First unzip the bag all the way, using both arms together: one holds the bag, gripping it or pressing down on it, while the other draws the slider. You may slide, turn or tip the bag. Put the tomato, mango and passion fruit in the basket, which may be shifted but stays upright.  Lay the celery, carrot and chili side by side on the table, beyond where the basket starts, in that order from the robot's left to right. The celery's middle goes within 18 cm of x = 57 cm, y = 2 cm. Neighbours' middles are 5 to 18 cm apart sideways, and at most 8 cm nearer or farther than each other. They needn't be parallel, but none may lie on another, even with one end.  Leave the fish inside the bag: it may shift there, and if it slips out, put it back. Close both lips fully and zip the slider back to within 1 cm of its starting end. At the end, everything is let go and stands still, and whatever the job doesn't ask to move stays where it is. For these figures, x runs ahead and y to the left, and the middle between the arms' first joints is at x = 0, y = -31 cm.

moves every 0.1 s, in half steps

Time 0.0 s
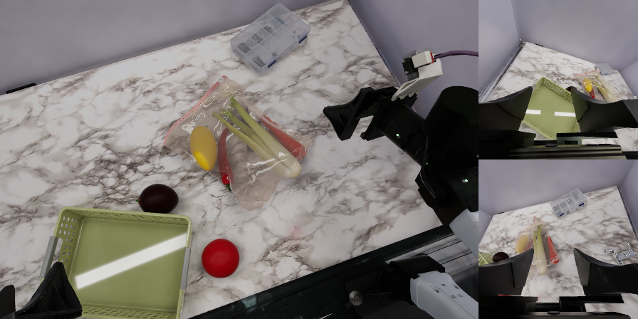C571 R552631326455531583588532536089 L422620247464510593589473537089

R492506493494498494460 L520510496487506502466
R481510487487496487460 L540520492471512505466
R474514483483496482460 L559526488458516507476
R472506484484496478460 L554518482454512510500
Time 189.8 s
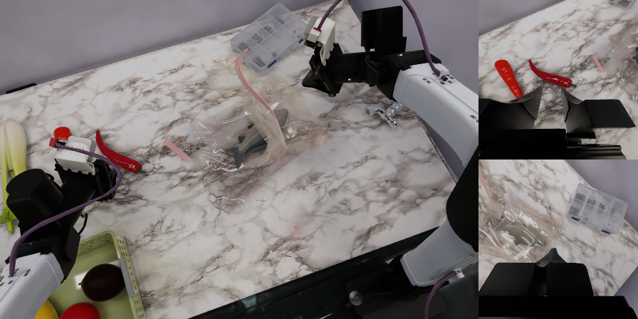C571 R537653353428558538544496590000 L426665305516547587598505480045

R494510481487498500500 L614500468495568496500
R494510481489498501500 L614500468497568497500
R494510481489498501500 L613500470499568496500
R494510481489498501500 L611502471499568496500
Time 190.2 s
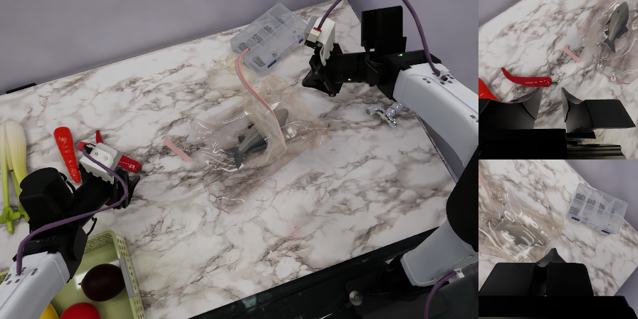C571 R537653353428558538544496590000 L437667302536548580590503457045

R494510481487498500500 L607504475500568494500
R494510481487498500500 L607512475500568494500
R494510481489498501500 L606520472498566493500
R494510481489498501500 L601524468498564493500
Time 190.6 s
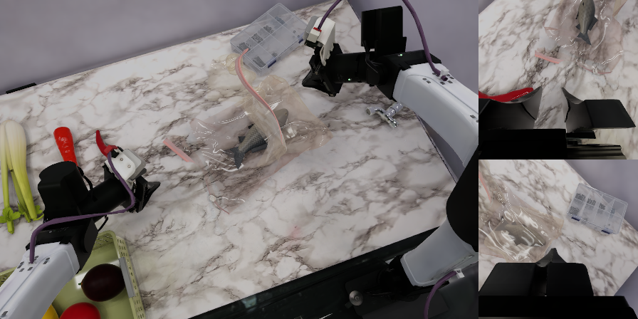C571 R537653353428558538544496590000 L451669300559548565574501433045

R494510481487498500500 L592520470498558493500
R494510481487498500500 L579514471500552494500
R494510481489498503500 L559504475500538494500
R494510481489498501500 L552502477500534494500
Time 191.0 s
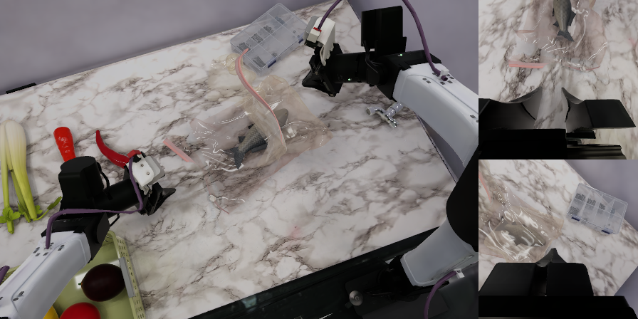C571 R537653353428558538544496590000 L459673298570548553560501420045

R494510481487498500500 L547500480501530492500
R494510481489498501500 L547502480499530491500
R494510481487498500500 L547504480498528493500
R494510481487498500500 L545502479498528493500
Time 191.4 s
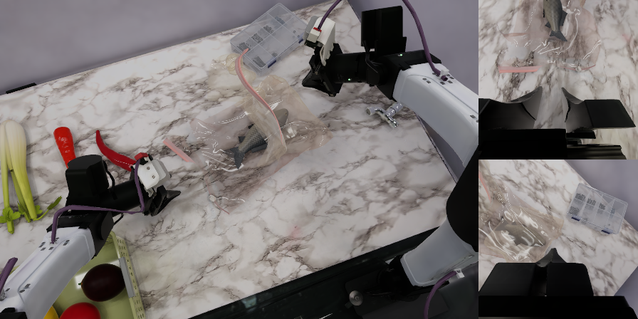C571 R537653353428558538544496590000 L462674297574547548554501416045

R494510481489498501500 L542500480498526493500
R494510481489498501500 L542500480496526492500
R494510481487498500500 L539500479496524492500
R494510481487498500500 L534498480496520492500
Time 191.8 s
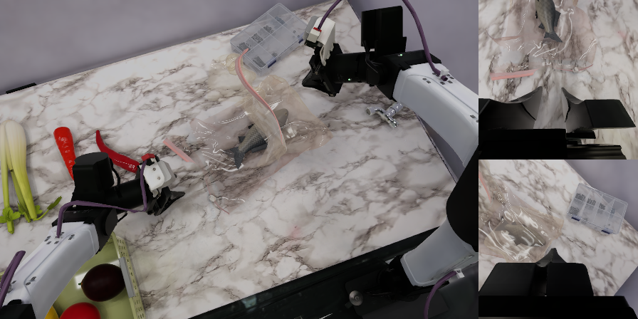C571 R537653353428558538544496590000 L465675297577547543549501413045

R494510481489498501500 L530496480496518492500
R494510481489498501500 L525494481496514492500
R494510481487498502500 L525494483496514492500
R494510481487498500500 L525494483496514492500
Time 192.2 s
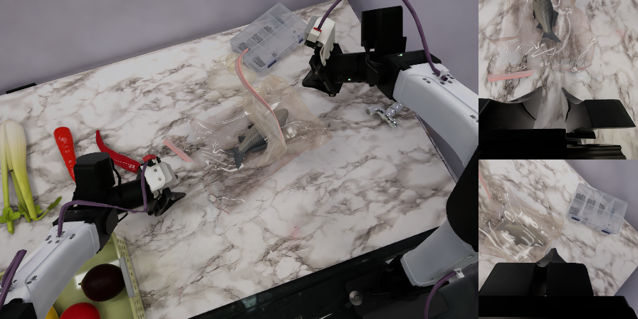C571 R537653353428558538544496590000 L465675296578546542547501412045

R494510481489498501500 L525494483496514492500
R494510481489498501500 L521494486496512492500
R494510481487498500500 L514496490497508495500
R494510481489498503500 L506498494
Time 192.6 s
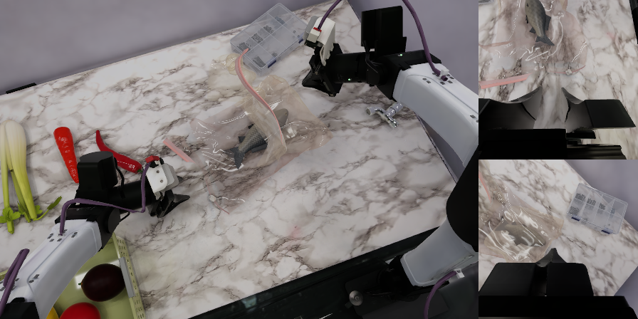C571 R537653353428558538544496590000 L468675295581545537542498409045

R494510481489498503500
R494510481489498501500
R494510481487498500500
R494510481487498500500
R494510481489498503500
R494510481487498500500 L509514511503500497500
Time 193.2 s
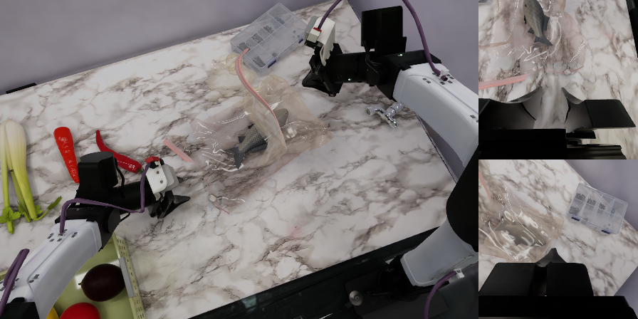C571 R537653353428558538544496590000 L468675294582544536542498409045

R494510481487498500500 L521530520505500491500
R494510481487498502500 L529534527506500489500
R494510481489498501500 L534528530506500489500
R494510481489498501500 L534506530507500492500
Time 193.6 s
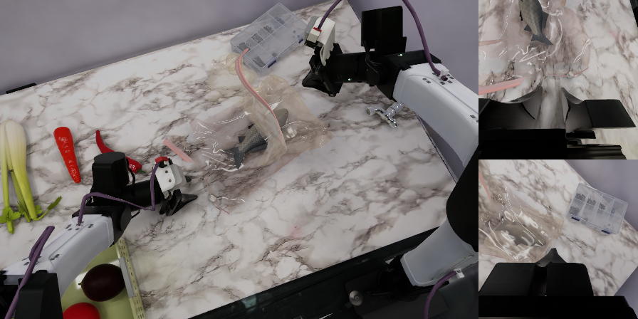C571 R537653353428558538544496590000 L472681296584542535540497409045

R494510481489498501500 L535490533507498492500
R494510481489498501500 L535482535506498494500
R494510481489498501500 L533482534503496497500
R494500481489498501500 L528486530503494499500
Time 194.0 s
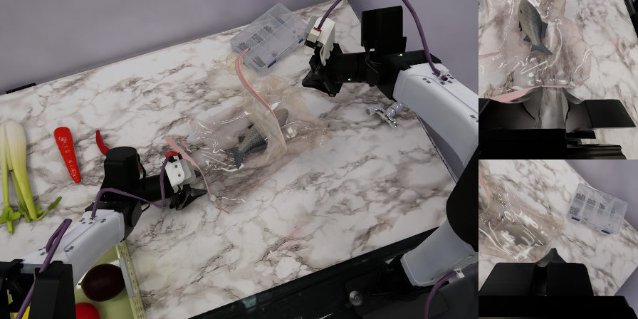C571 R537653353428558538544496590000 L478680300586539534538497408045

R494488481487498500500 L525488532503494499500
R494478481489498503500 L525490532504492501500
R494468481489498503500 L525492533504492501500
R473458466493490508500 L516494528504492501500
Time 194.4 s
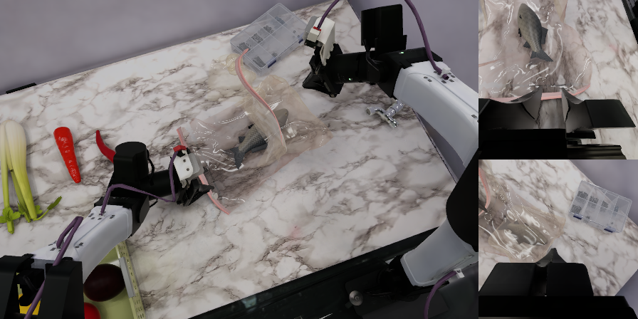C571 R537653351428560536544499590000 L482680302586539534538495408045

R454448449497482514500 L508490526506494502500
R434436434504474520500 L503490522508494503500
R434436434503474522500 L502490520508494503500
R427430427506470527500 L501490517508494503500
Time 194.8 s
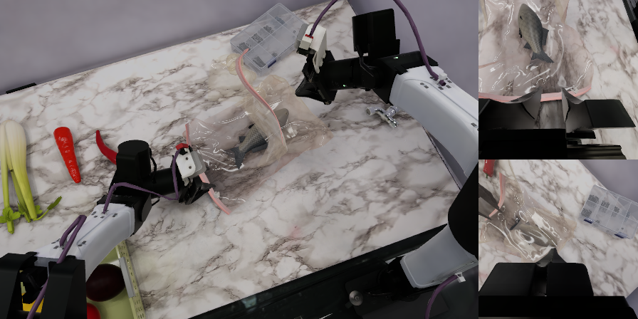C571 R531652344424559529537502593000 L483680303586539534539495408045

R428422432509470530500 L501490517506494502500
R425412433513470532500 L499492516506494500500
R420402436516472533500 L499492515506496500500
R416390443522474535500 L497494509
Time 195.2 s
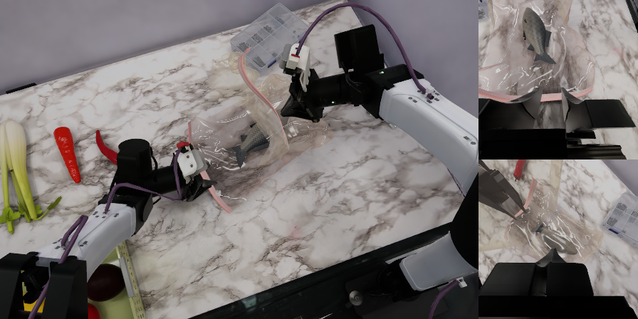C571 R522653331419556515525511596000 L483679305585538537540498408045

R431386467525480533500 L497500503
R434382482529486533500
R435386491530490531500 L497504497
R432398490529494527500 L497504497
